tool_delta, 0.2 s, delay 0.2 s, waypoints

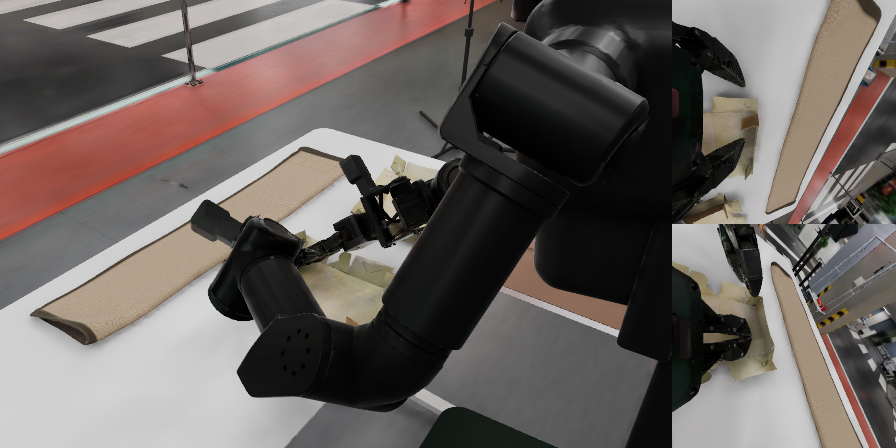R -72 721 991, -79 60 15, 47 43 77, 0. L -150 716 908, -24 78 57, 47 -42 77, 93. Camera 737, 0 54 84, 100 0 0

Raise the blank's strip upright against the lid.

R496502500498499499500 L497515493512500507468
